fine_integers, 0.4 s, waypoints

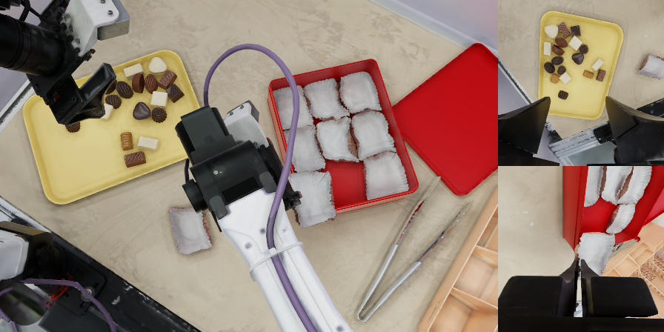R 295 13 105, 48 -20 -85, 68 -52 51, 2. L 264 348 179, 43 -23 -88, -45 -89 1, 87. Camera 153 -2 751, 22 14 -96, 53 -85 0
29460,1294,10529,23815,12307,4814,215,26434,34818,17910,28473,-6729,7272,8660

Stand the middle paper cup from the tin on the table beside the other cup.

19261,6202,11112,23196,14207,6016,136,26431,34817,17910,28475,-6735,7263,8660
